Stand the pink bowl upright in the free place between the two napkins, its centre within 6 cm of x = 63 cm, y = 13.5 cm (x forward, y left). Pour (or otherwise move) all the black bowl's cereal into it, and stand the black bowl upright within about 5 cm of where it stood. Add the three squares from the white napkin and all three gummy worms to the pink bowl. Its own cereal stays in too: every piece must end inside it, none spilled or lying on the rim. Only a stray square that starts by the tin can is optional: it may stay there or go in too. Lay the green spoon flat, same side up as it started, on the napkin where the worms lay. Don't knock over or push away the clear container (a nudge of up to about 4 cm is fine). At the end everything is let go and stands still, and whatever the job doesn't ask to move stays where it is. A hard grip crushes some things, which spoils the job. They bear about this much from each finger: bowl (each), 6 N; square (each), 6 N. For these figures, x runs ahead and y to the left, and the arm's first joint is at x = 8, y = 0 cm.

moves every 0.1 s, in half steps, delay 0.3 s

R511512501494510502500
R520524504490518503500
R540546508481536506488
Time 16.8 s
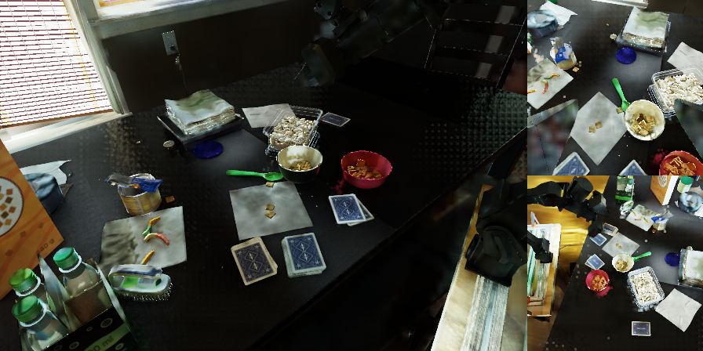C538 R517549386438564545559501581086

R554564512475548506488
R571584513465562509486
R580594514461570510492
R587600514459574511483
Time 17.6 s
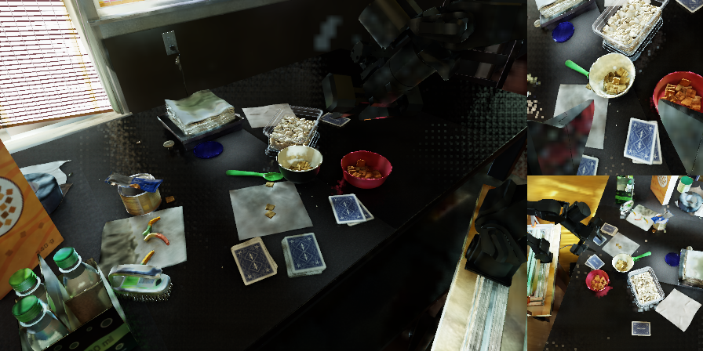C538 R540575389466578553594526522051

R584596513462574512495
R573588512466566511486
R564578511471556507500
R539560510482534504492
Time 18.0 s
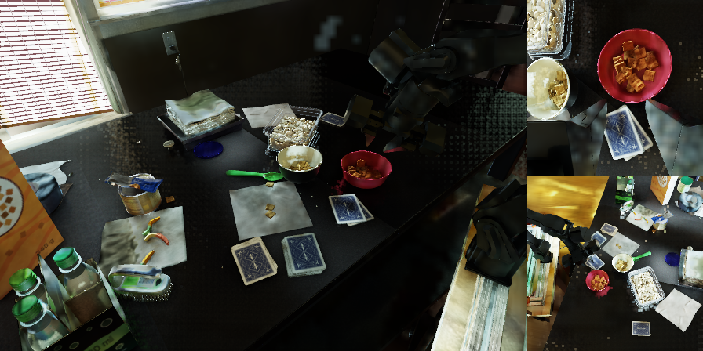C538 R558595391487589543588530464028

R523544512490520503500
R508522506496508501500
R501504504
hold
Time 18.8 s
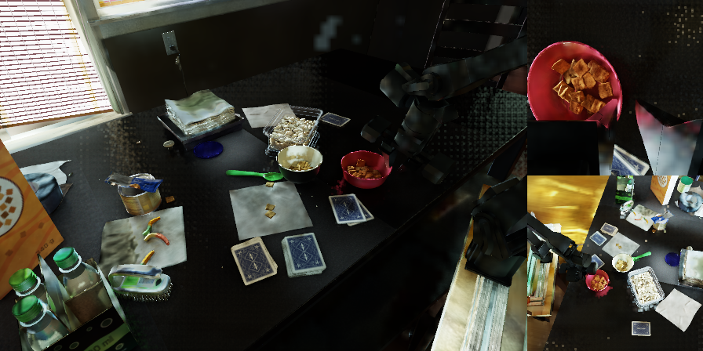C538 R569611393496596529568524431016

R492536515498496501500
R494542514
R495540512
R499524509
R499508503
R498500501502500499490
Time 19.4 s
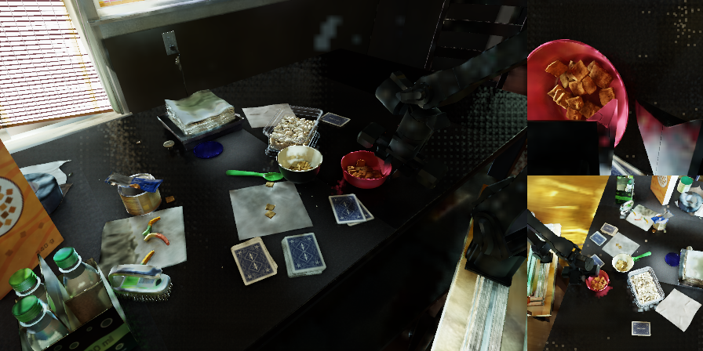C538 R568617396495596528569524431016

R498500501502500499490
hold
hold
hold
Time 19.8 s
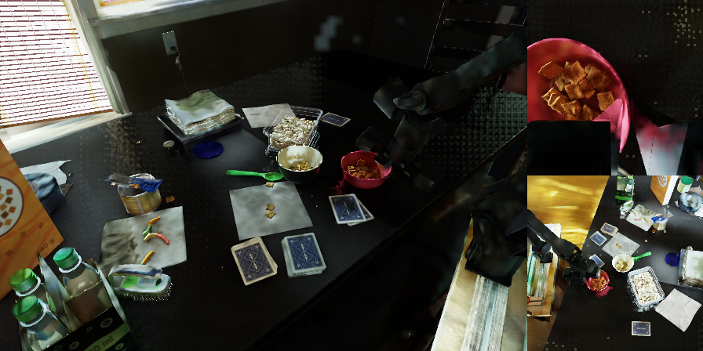C538 R568619396495596529569524432006

hold
R500482500
R502464499
R500458500
R500462500
R500478500
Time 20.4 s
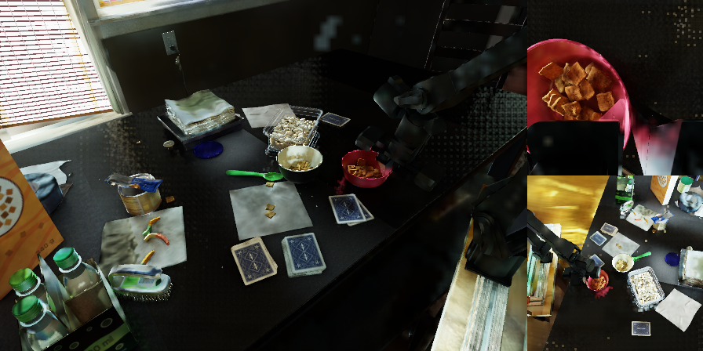C538 R568617396495596529569524432003

R500492500
hold
hold
R498482501500498500500
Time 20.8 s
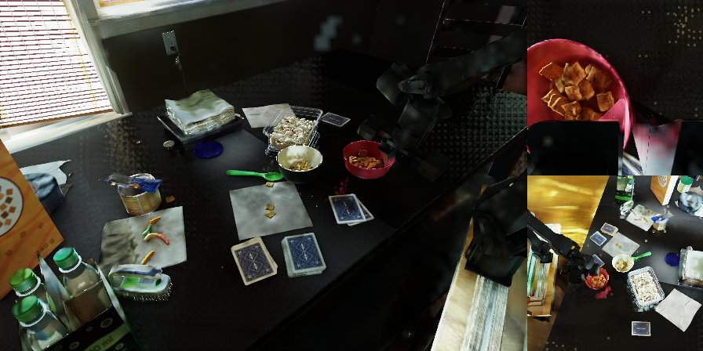C538 R568611396495596529569524432003

R498464501498494501500
R475438500500488500500
R450426495500482500500
R410444494501476502500
R389472494500474500500
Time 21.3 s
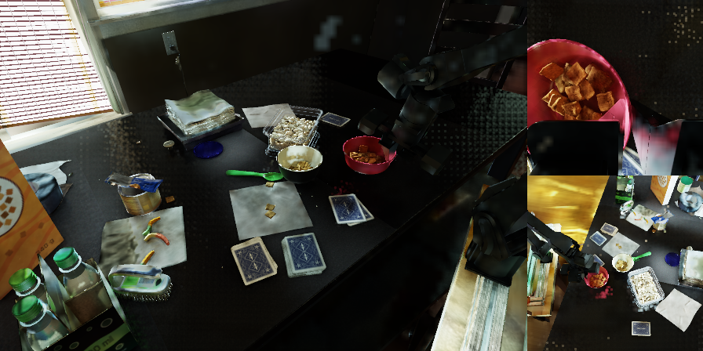C538 R567606396495596528571524433003

R374492494500474500500
R372498495500476500500
R372502493500476500500
R374502494500476500500
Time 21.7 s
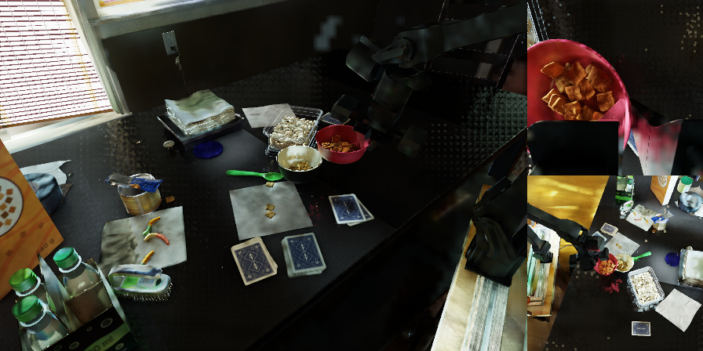C538 R549597395489596527581524446003

R374502494500476500500
R372500495501476502500
R372500493501474502500
R372498493500474500500
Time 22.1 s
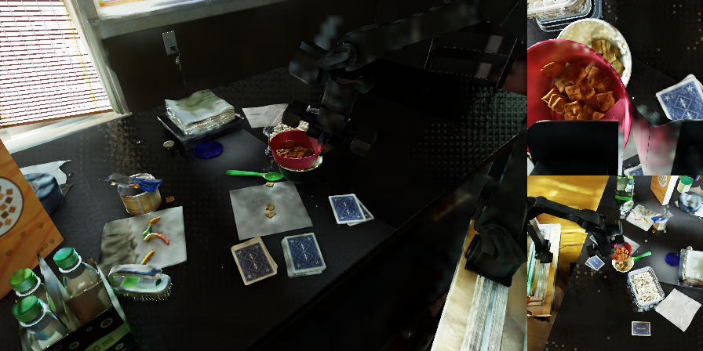C538 R523598394485596525589524461003

R376502494502476499500
R379504495501476502500
R398522497500480500500
R415536498500484500500
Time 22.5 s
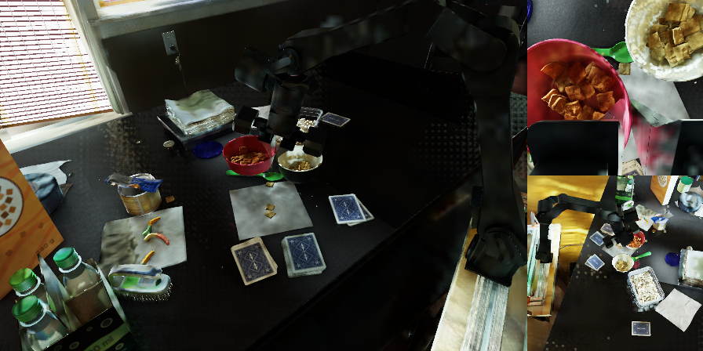C538 R501598394481596522594524475003

R444548497500490500500
R464554499500494500500
R482552502
R490546501
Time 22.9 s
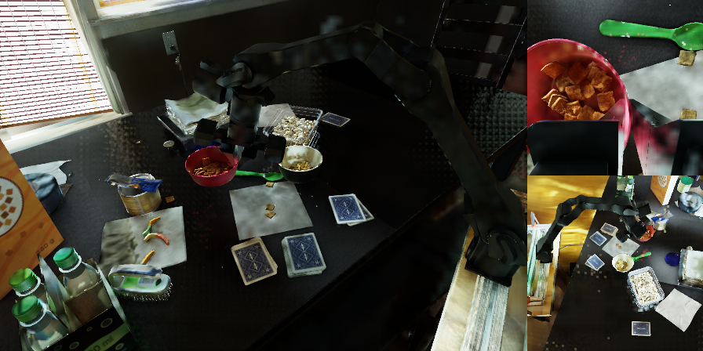C538 R478604392478596519596524489003

R496540499
R498536501
R500520500
R500506500
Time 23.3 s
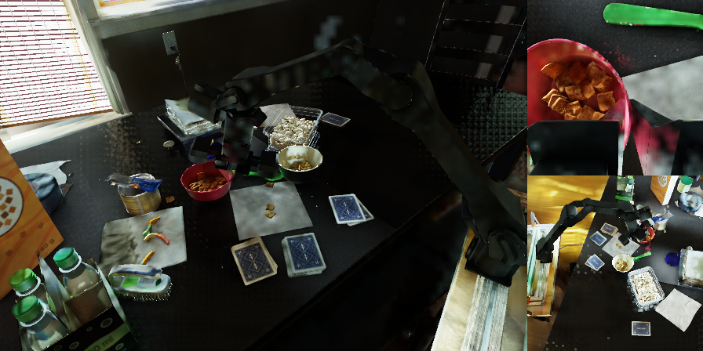C538 R475614393477596518597524491003

hold
hold
hold
hold
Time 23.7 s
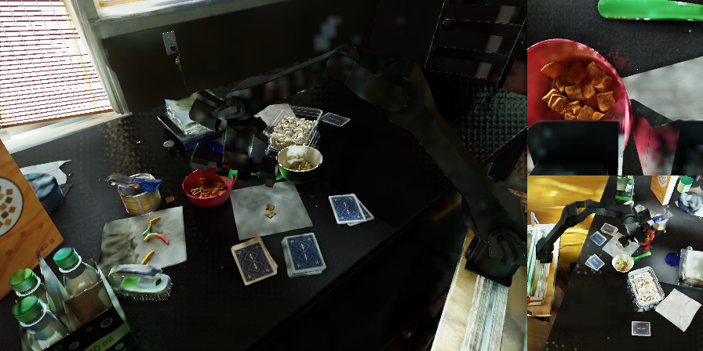C538 R475617392478596518597524491003

R500500500500498500517
R500498500502498499517
R500500500500500500508
hold
R505484496
R510468491
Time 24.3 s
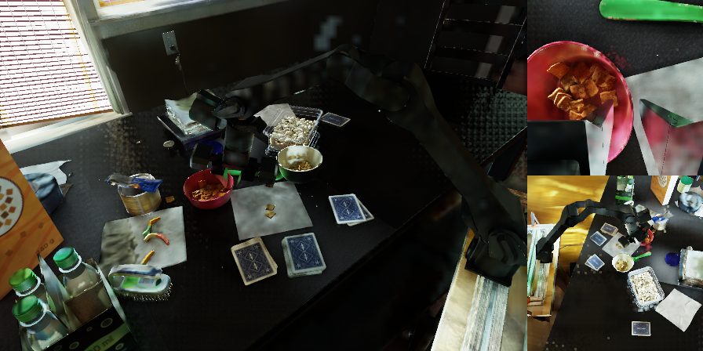C538 R475617393477596518597524492022

R530444501501494489500
R547432510501488479500
R579444535502480460500
R599464554503474444500
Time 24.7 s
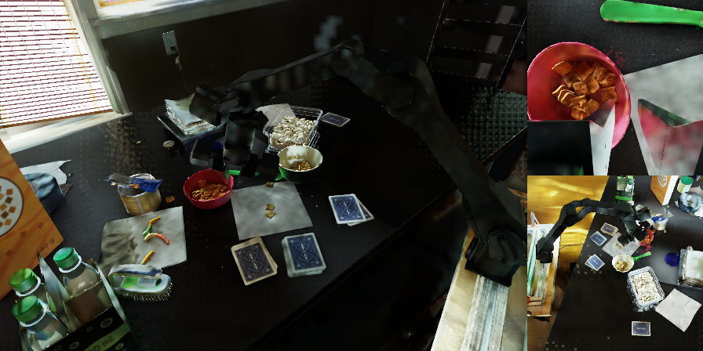C538 R476613392478596518597524492021

R600484556504472446500
R586492550505476456500
R553504535503486472500
R534512521500492479500
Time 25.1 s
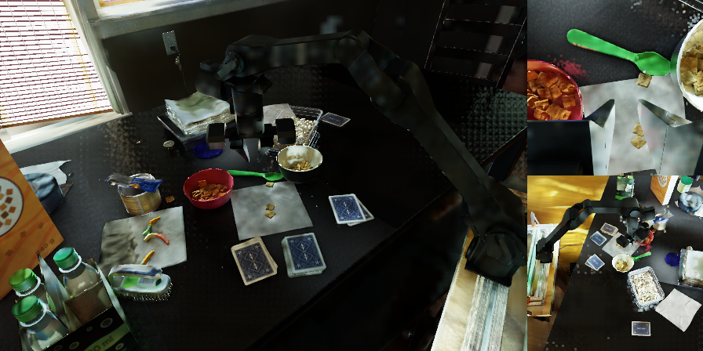C538 R492602400504598518600495507021

R513508508499496492500
R506504504
hold
hold
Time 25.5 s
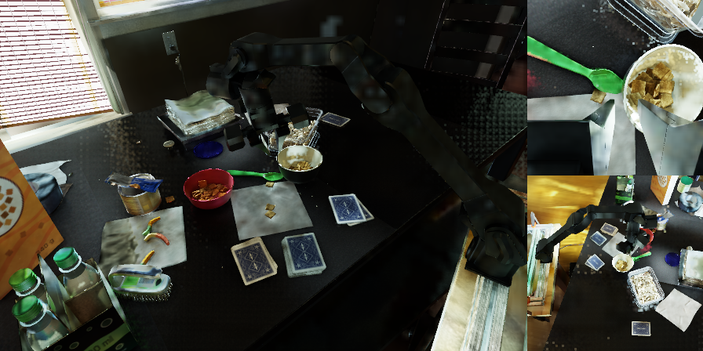C538 R502603406520596519596477516021

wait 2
R501516497
R503532495497500499500
R507546502
R509552508
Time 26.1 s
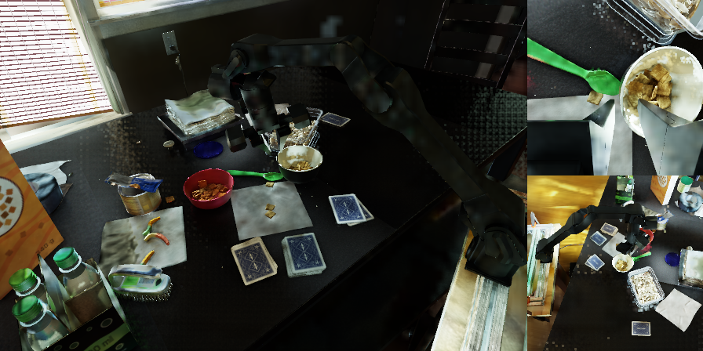C538 R502604406520596519596476517021

R508546510
R507536508
R502516506
R501506502
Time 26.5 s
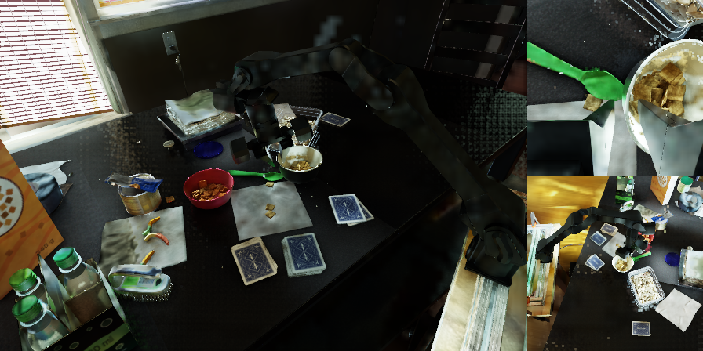C538 R504613406521596518596476517021

R498500501500500500486
R497498499500498500486
hold
hold
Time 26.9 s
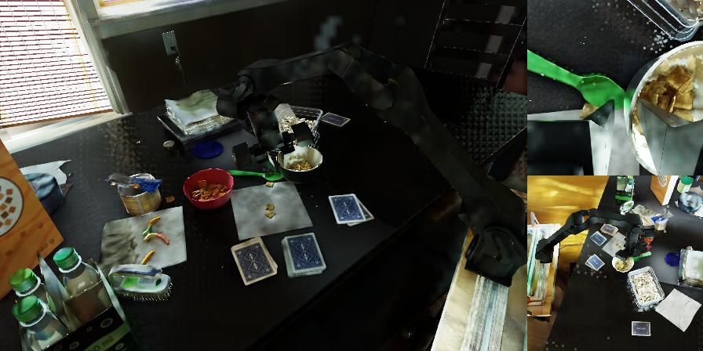C538 R504616407520596519596476517015

hold
hold
hold
hold
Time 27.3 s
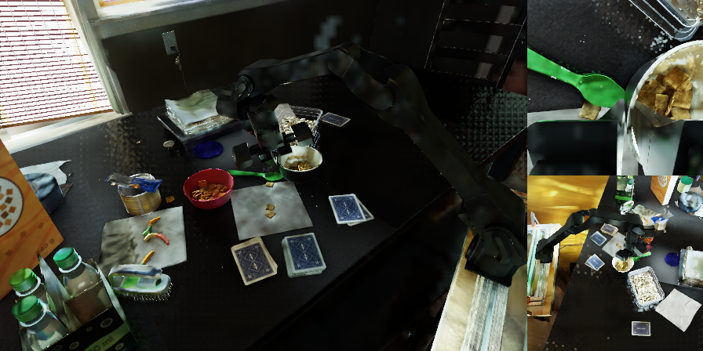C538 R504616407521596518595476518004

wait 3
R500502500500500500496
hold
hold
R503500501500502500509
hold
R503496501499500509500
R506490500497500516500
R511482503495500531500
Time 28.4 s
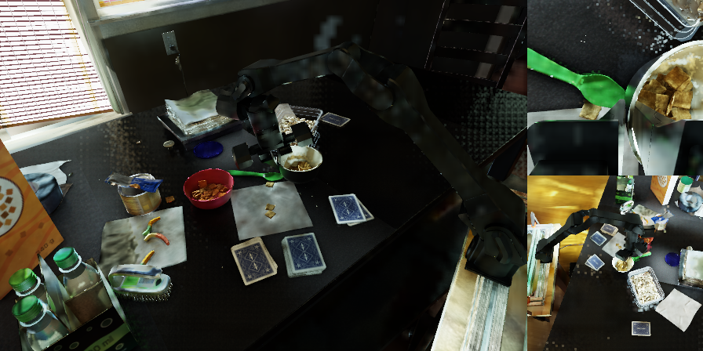C538 R504616407521596519595476518003

R514478504494498540500
R523474505493498549500
R527472504492498553500
R530470507492498553500
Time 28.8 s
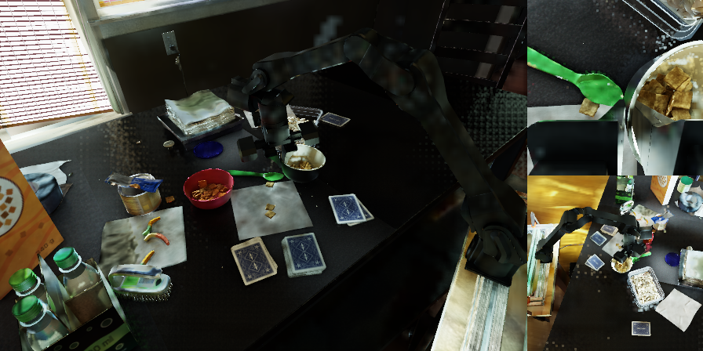C538 R506613407506598516598491518004

R528470503491498551500
R521452501495498535500
R515434501497498522500
R506436500500498513500
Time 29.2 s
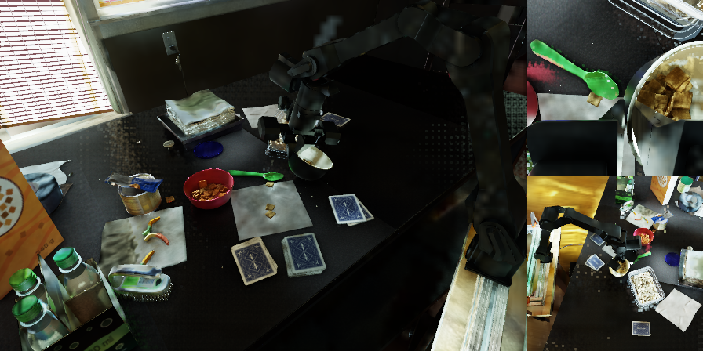C538 R511608408471595510595527517004

R504456501499500509500
R500478500
R500490500
R499496503
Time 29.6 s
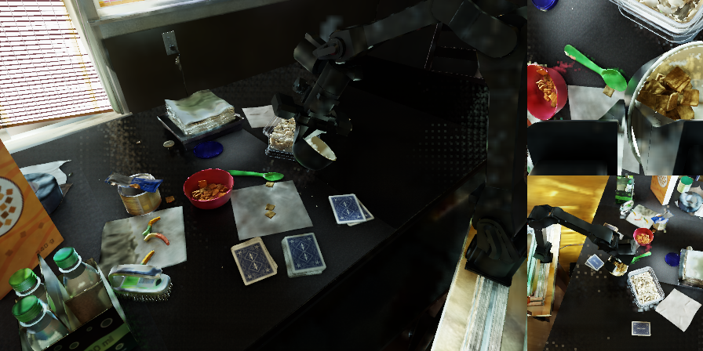C538 R514598409457590507589542517004

R501496502
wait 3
R486496496500504500500
R472494492501506502500
R449488485501512502500
R434484479499516503500
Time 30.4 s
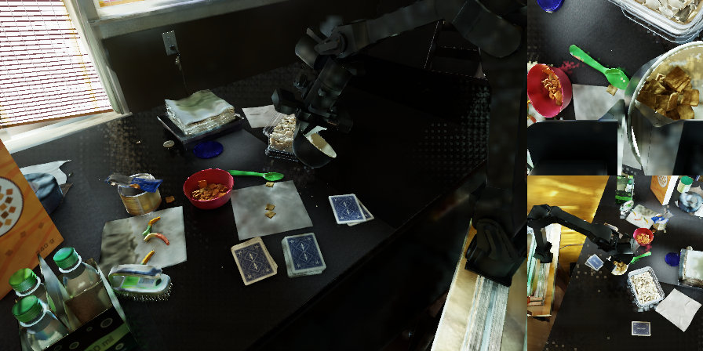C538 R514596409456589507589543517004

R411478472499522504500
R397476468497526505500
R391474468497530505500
R391472468497530505500
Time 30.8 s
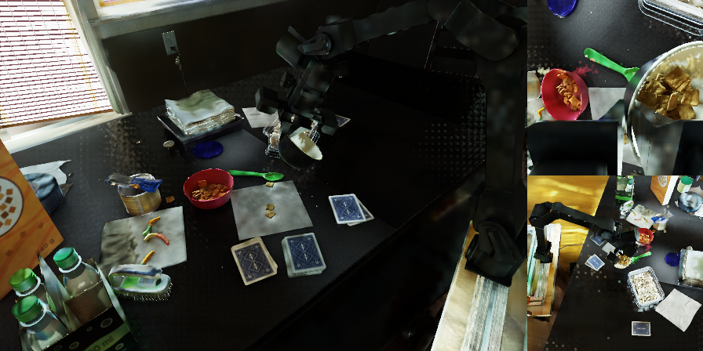C538 R503594405456589511590544509004

R393472467499528504500
R395474467499526504500
R412478474499522504500
R429480481499520503500
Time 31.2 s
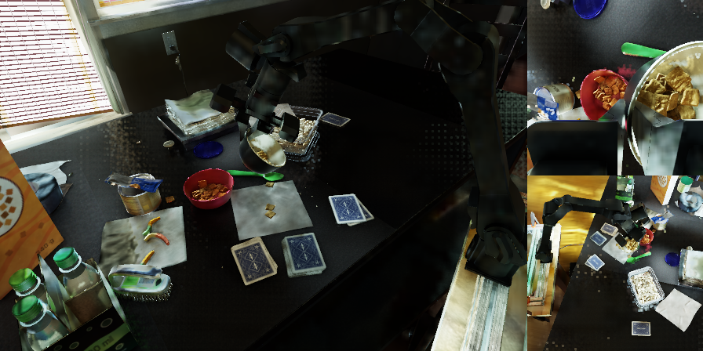C538 R481589398457588519588546491004

R454486488499514503500
R467490490501510502500
R485498499
R496500499
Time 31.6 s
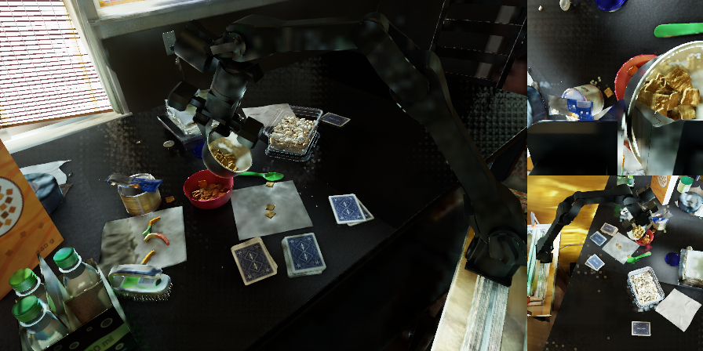C538 R465585393458587526585547478004

hold
hold
hold
hold
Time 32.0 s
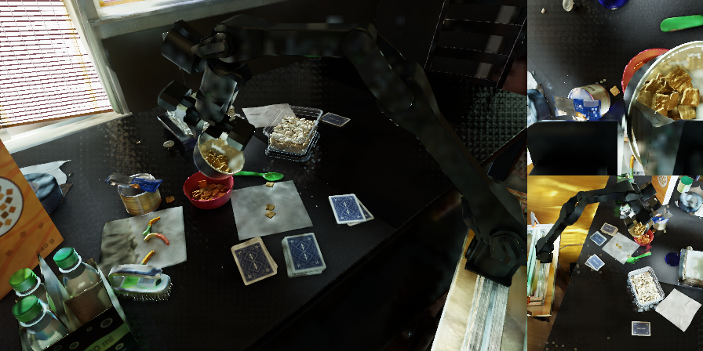C538 R462585392459587527585547475004

R487498504502500508500
R473496509503500516500
R461494515507500527500
R455492517509498535500
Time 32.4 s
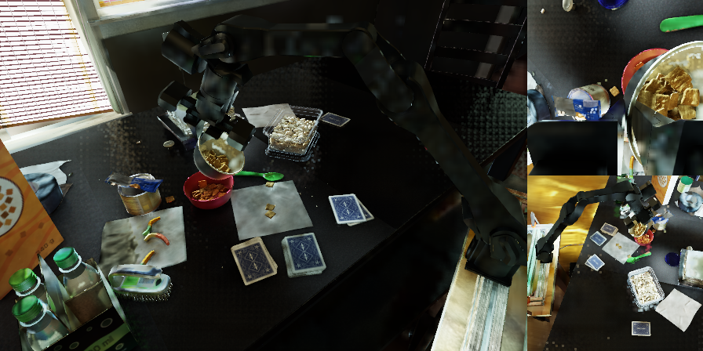C538 R461585392459587528584548475004

R468492512512498544500
R487494504514500550500
R496494501515500554500
R498492501515500554500
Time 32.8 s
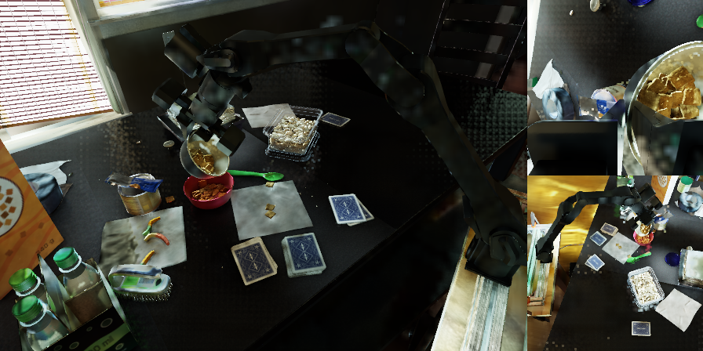C538 R454585395443576532573565479004

R500490500516500549500
R503492501514500544500
R500494500509500535500
R500494500507500527500
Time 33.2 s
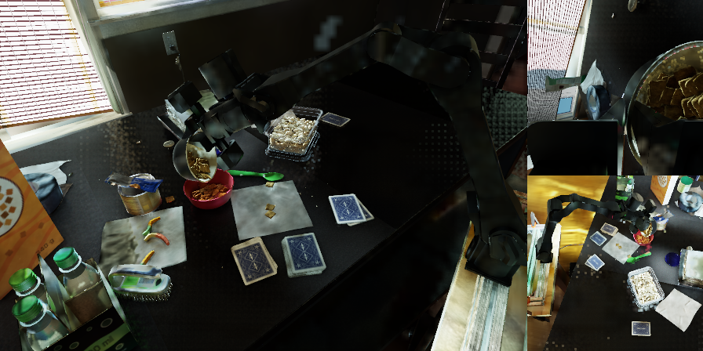C538 R453584395420547538546588487004

R500496500507500523500
R502498499507500523500
R502496499507500523500
R500498500505500523500
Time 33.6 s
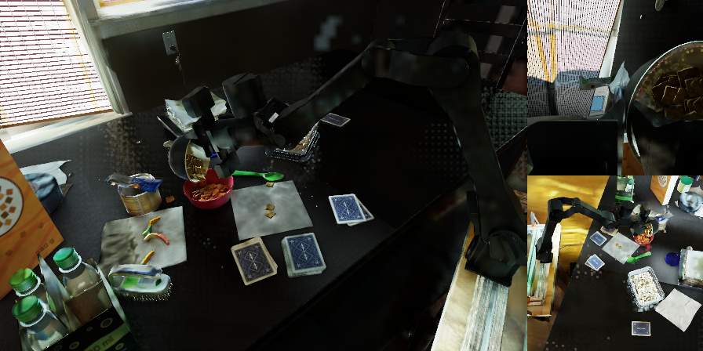C538 R453584396412525541524597493004

R501494502506500525500
R503496501509500527500
R502496499507500523500
R502496499506500519500
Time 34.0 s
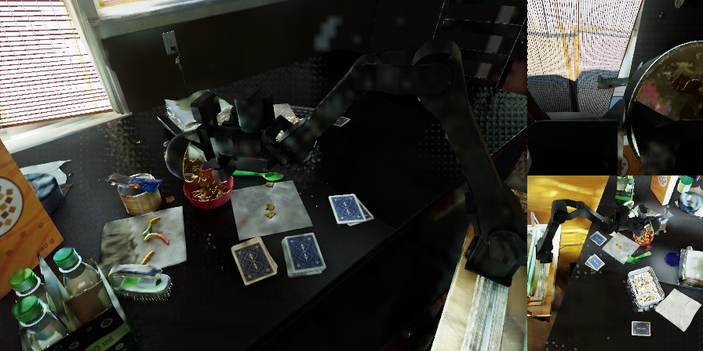C538 R453583396410509542508600498004

R502500499503500510500
R501498502
hold
hold
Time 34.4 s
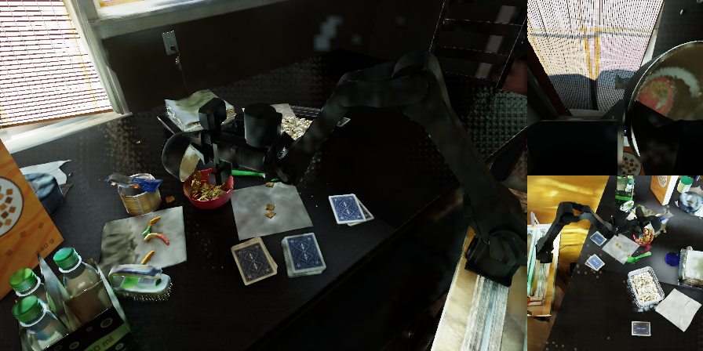C538 R453583396409494542494600502004

hold
hold
hold
hold
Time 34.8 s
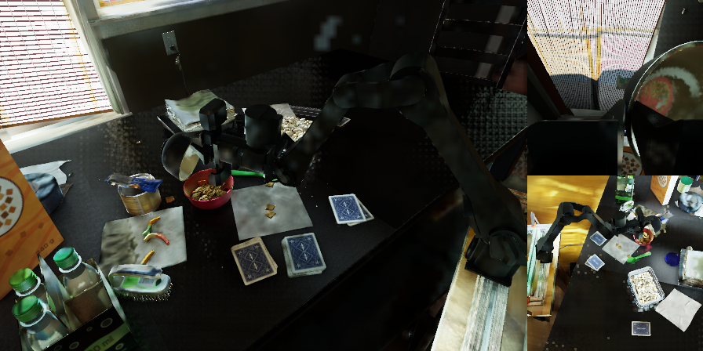C538 R453583396409493542494600502004

hold
R501502502498500492500
R500500500496500487500
R497504499491498471500
R497504499490500461500
R497506499486500450500
R497508499484500444500
R497506499483500440500
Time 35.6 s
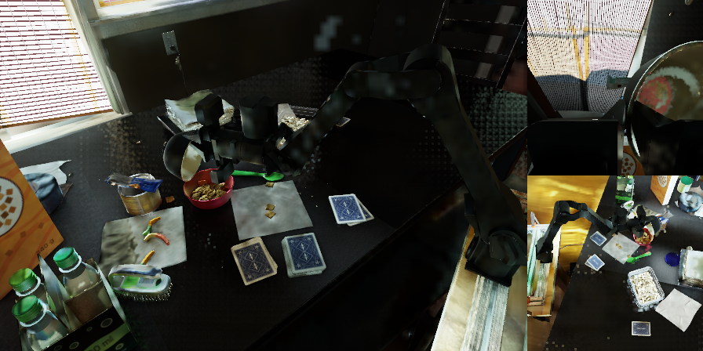C538 R453583396409507542507600498004

R500508500482500438500
R501506497483500440500
R503508497481500441500
R517508494484500451500
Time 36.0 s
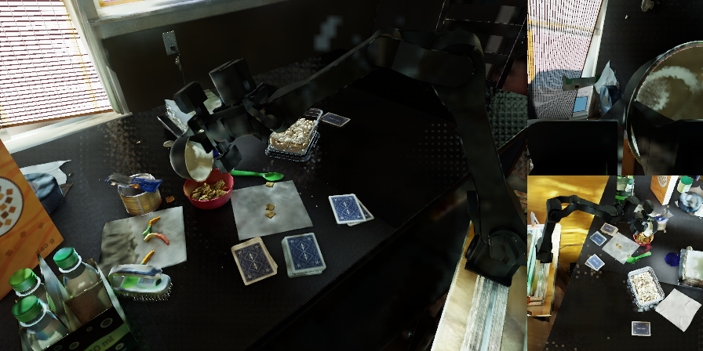C538 R453583396420545538544589487004

R530508490488500458500
R554516491491498465500
R569516492493494471500
R587522510498486480500
